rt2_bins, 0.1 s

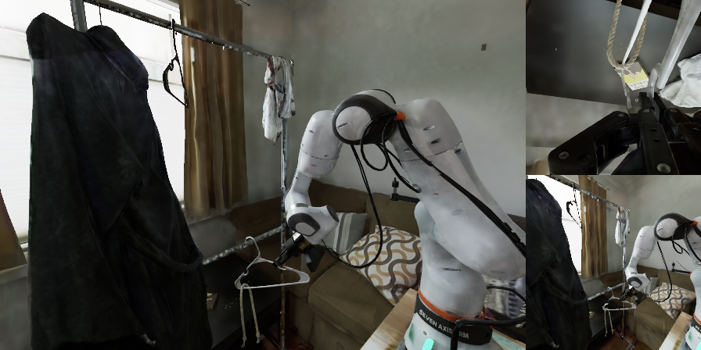R 527 86 334, 58 25 -77, -40 92 0, 6. Camera -88 610 867, 79 -59 -18, -60 -80 -1

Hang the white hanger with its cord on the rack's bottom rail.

0 128 128 128 128 128 128 254
